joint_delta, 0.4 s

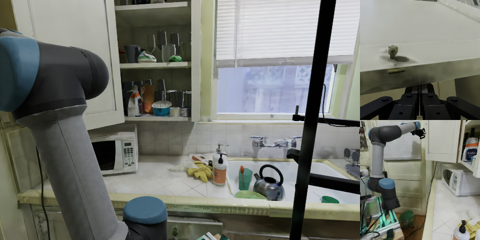R joints -146 -74 58 -73 -158 180, 541 252 607, 51 -77 -38, -21 31 -92, 1. Camera -412 160 573, 81 -55 -22, -56 -83 -2

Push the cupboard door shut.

R513451556512500521499
